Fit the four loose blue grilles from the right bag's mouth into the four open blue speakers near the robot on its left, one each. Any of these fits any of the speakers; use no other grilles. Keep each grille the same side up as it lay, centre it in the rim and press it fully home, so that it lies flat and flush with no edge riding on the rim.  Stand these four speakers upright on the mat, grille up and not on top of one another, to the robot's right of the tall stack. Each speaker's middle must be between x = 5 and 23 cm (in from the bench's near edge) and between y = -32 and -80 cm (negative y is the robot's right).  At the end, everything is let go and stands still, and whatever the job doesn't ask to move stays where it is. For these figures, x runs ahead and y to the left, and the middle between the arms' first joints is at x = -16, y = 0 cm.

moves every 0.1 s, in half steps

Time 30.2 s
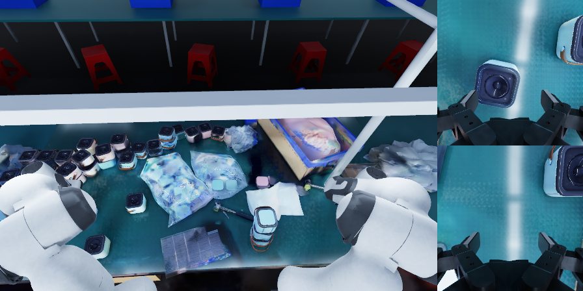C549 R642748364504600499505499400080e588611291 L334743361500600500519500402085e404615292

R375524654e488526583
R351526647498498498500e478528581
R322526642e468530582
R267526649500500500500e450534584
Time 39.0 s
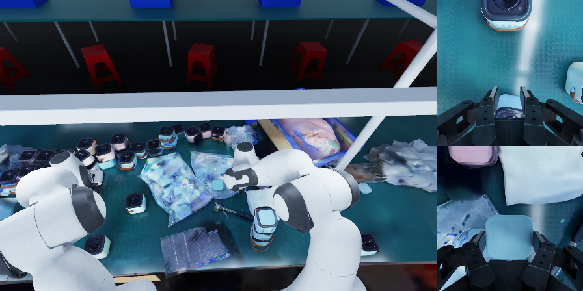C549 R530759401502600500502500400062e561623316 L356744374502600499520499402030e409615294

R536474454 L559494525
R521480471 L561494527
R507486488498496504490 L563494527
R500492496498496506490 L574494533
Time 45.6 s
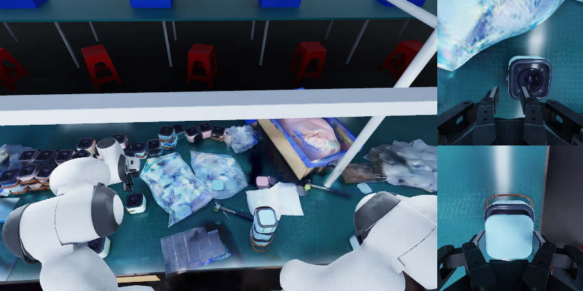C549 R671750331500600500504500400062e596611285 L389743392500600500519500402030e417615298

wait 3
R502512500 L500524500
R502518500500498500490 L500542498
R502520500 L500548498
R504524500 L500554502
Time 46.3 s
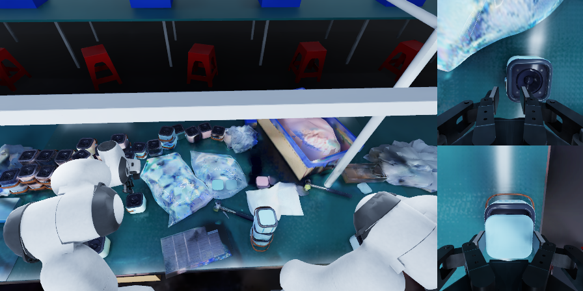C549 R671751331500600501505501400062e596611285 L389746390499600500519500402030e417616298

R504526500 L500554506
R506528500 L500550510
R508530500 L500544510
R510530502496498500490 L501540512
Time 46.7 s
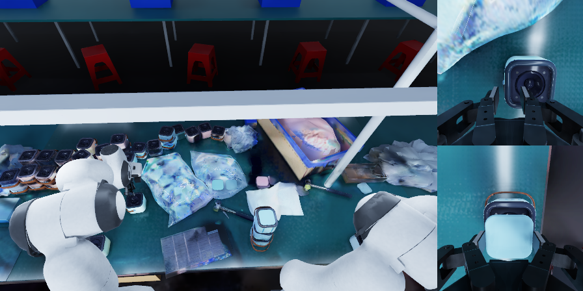C549 R670752331500600502505502400062e596611286 L389752390499600500519500402030e417617301

R512530501 L501532512
R512532501 L501528512
R512536501 L501524512
R512540501 L501524512
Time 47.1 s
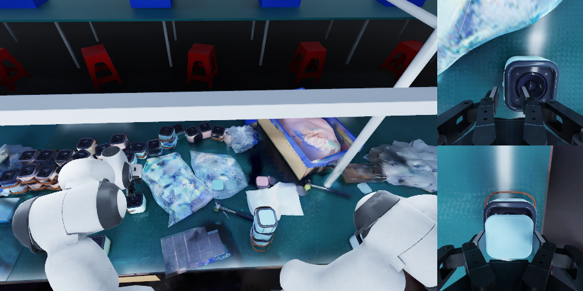C549 R670753331500600501506501400062e596612286 L389754390498600500518500402030e417618303

R512538501 L503522512
R512534499 L502520510
R512528499 L502518510
R514522501 L500516510
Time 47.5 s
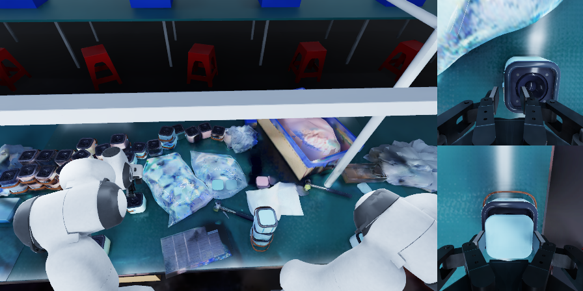C549 R670755331500600501506501400062e597612288 L389755390498600500518500402030e417618303

R514520501 L500516510
R514520501 L500516510
R514518501 L500514510
R512514501 L500510510
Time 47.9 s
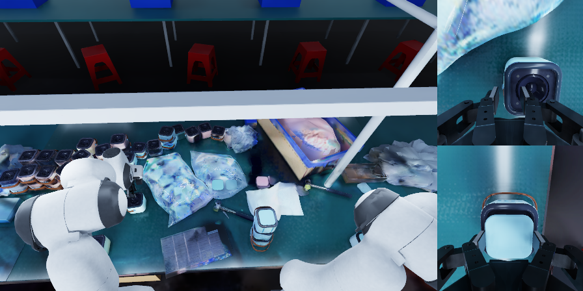C549 R671756331501600501506501400062e598613289 L389756390499600500518500402030e416619304

R508512502 L498506510
R504506500 L498500510
L500498506
L500496502
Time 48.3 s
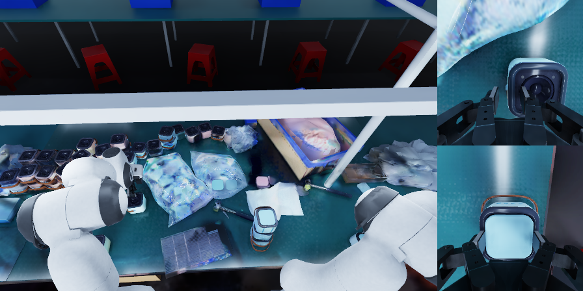C549 R672758331500600500506500400062e600614291 L389757392499600500519500402030e416620306

hold
L502498496
L502498496
L502498496
L502498496
L502498496
L502498496
L502498496
hold
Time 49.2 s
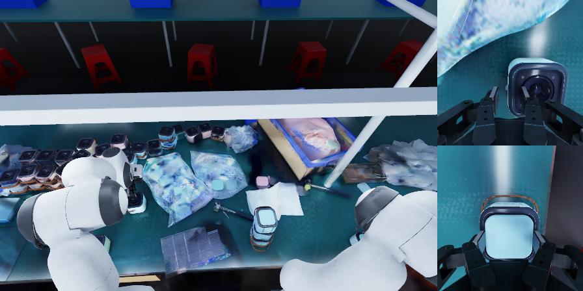C549 R672758331500600500506500400062e600614291 L389757392500600500519500402030e416620306

hold
hold
hold
R498498500500500500514 L500498498500502500470
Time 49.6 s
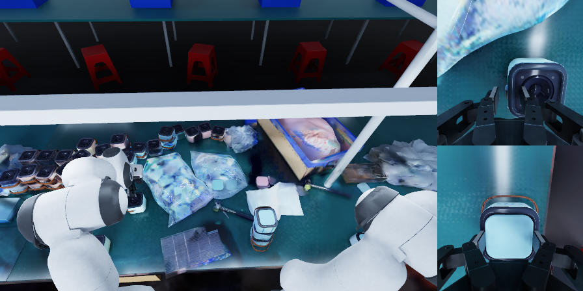C549 R672758331500600500506500400062e600614291 L389757391500600500519500402029e416620306

R498500500500500500513 L500498498500502500470
R498500500500500500513 L500498498500500500472
R498500500500500500508 L500498498500500500488
L500498500500500500491
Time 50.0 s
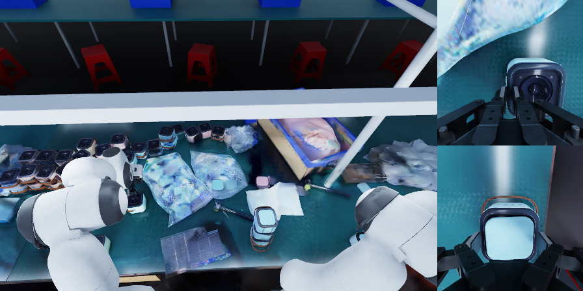C549 R672757331500600500506500400075e600614291 L389757391500600500518500402009e416620306

L500498500500500500491
L500498500500500500491
hold
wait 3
R498480500 L500476500
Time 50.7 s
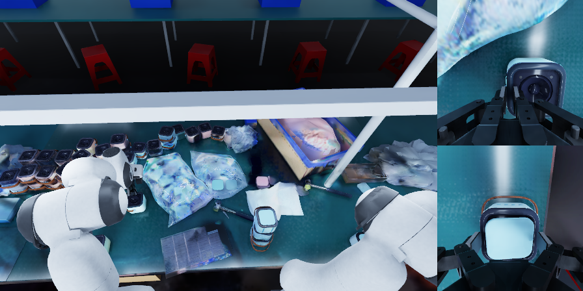C549 R672757331500600500506500400075e600614290 L389757391500600499518499402009e416620305

R500460500 L500454500
R500460500 L500446500
R500462500 L498448502
R500472496 L496458502
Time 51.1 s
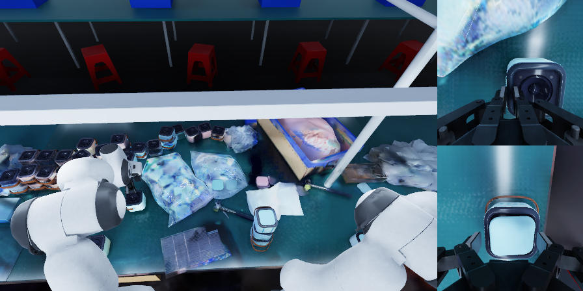C549 R672755332499600501506501400075e599613289 L390751391501600500518499402009e417617302

R500480492 L496470500
R498486490 L494478498
R498488490 L494480498
R500488492 L492482498
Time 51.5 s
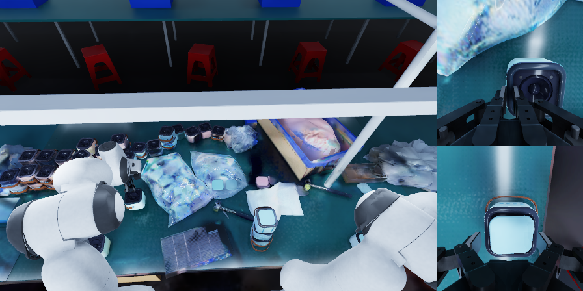C549 R672754331499600500506500400075e598613288 L390747391501600500518500402009e417616300

R498490494 L492484500
R496492498 L492488500
R494498500 L490492500
R494502500 L490496500
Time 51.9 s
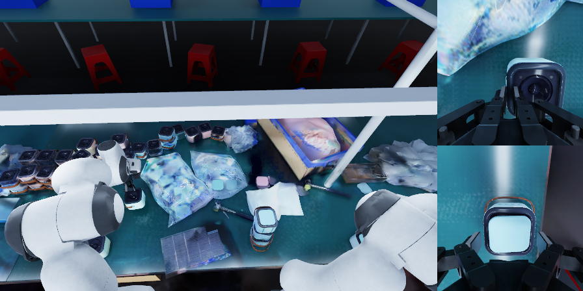C549 R672752331500600500506500400075e597612287 L390746391502600500518500402009e417616299

R494504500 L490496500
R498504498 L490496500
L492496500
L494498500
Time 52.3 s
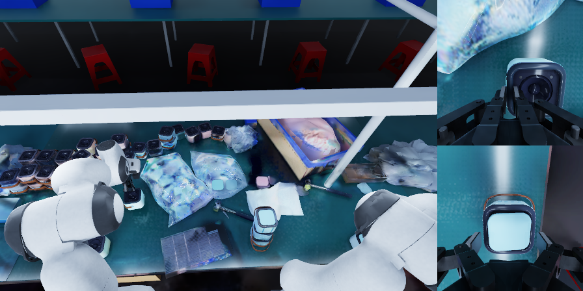C549 R671753331500600499506499400075e597612287 L390746391501600500518500402009e417616299

hold
hold
hold
hold
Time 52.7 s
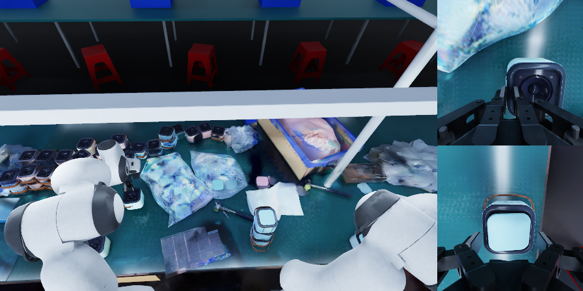C549 R672753331500600499506499400075e597612287 L389746391500600500518500402009e417616299

hold
hold
hold
hold
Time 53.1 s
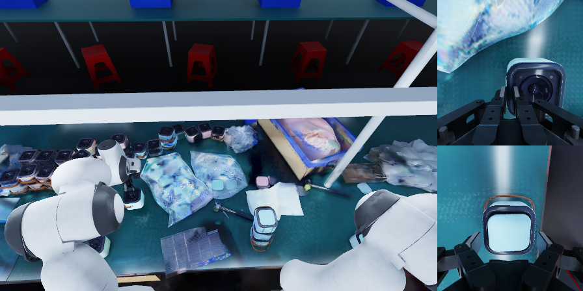C549 R672752331500600500506500400075e597612287 L389746391500600500518500402009e417616299

hold
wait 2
R500502500500500500460
R500502500500500500460
R500502500500500500460
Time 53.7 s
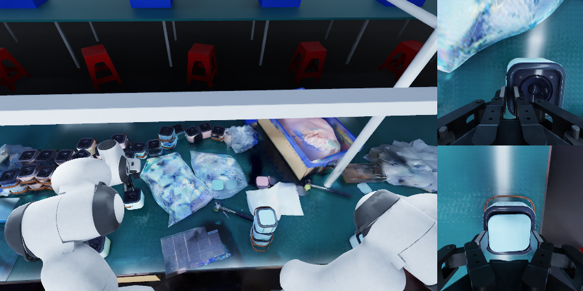C549 R672752331500600500506500400051e597612287 L389746391500600500518500402009e417616299

R500502500500500500460
R500502500500500500460
R500502500500500500466
R500502500500500502476
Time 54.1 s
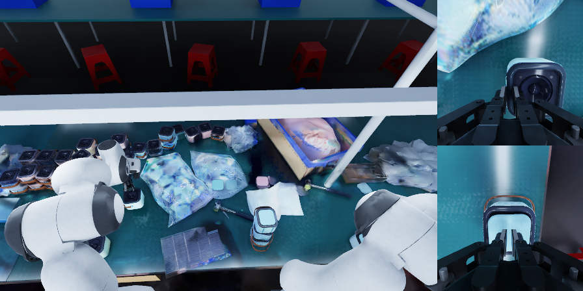C549 R672752331500600500506500400008e597612287 L389746391500600500518500402009e417616299

R500500500500500502492
hold
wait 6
L515500475
L530500451
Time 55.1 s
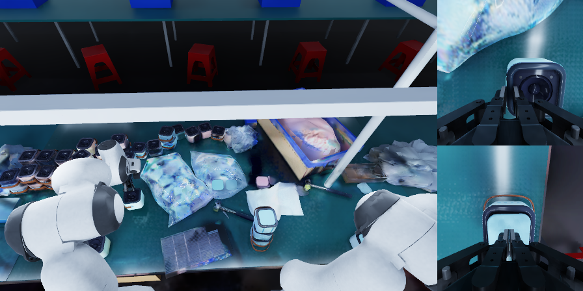C549 R672753331500600499506499400001e597612287 L390746391500600499518499402009e417615298

L545500426
L556494409
R502500504 L556488411
R502500504 L556486409506498500491
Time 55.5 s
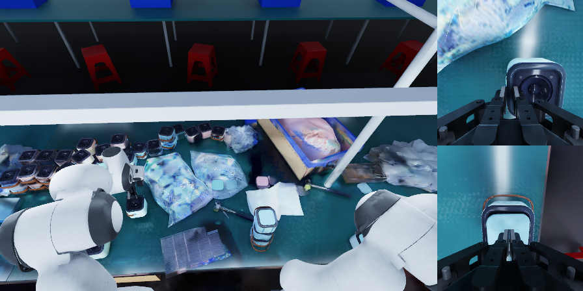C549 R672752330500600499506499400001e597612287 L395747381500600496518497402009e419613293

R500500504 L556486407508498500491
R500502504 L552488414508500500491
R498508504 L552496414508500500491
R498512502 L550504418506500500491
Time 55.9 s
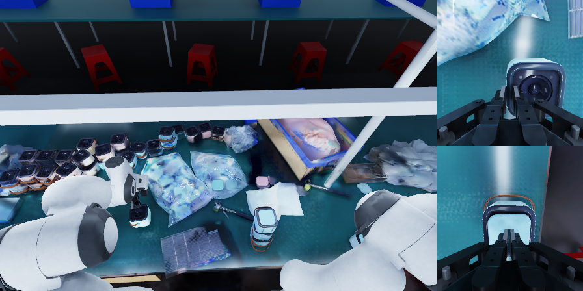C549 R672752331499600500506500400001e597612287 L403747368500600497517497402009e420609282

R500516502 L545508426506498500491
R500516500 L534506446506498502491
R502520498 L521514469508498502491
R502520498 L511520485508498502491
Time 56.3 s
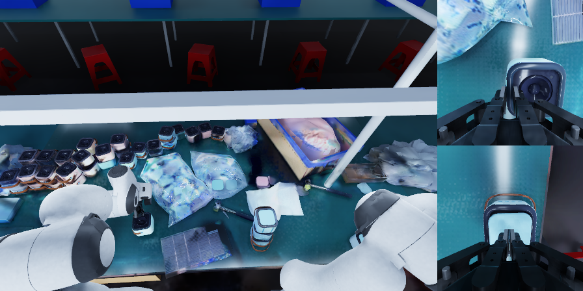C549 R671753331499600500506500400001e597612287 L408750360500600497518497402009e421608277

R504522498 L506526494506500500491
R504520500 L506528498
R504520502 L504530502
R506518502 L504530504
